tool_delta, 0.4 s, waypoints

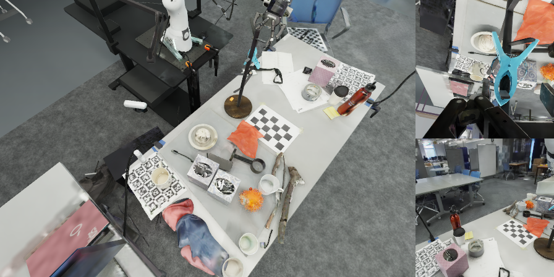R 234 619 804, -41 72 -55, 87 14 -47, 63. Camera 1028, 0 89 45, 100 0 0

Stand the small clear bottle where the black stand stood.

R584447569482540452501
